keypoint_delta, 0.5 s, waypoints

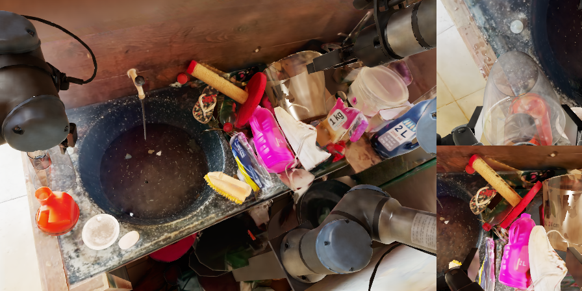R 322 383 447, -22 88 43, 90 1 43, 88. L -290 598 285, -16 98 -8, 99 15 -1, 76. Camera 794, 17 86 48, 98 -20 0

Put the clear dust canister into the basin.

L643504588488490530573513561
